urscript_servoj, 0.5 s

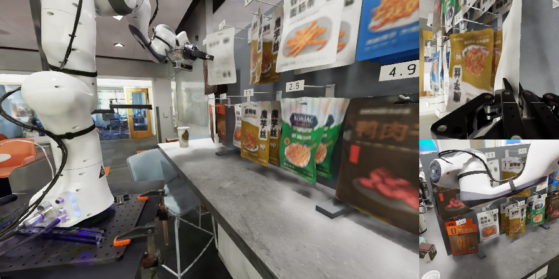R joints 13 9 56 -94 -73 75 106, 462 365 530, 71 -59 -37, 64 77 1, 7. Camera 316 -531 291, 13 97 -19, 99 -14 -3
servoj([0.2295, 0.1604, 0.9792, -1.6397, -1.2684, 1.3132, 1.8477])
rq_move(234)

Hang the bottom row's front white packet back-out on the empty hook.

servoj([0.2289, 0.1657, 0.9755, -1.6404, -1.2724, 1.3168, 1.8460])
rq_move(235)
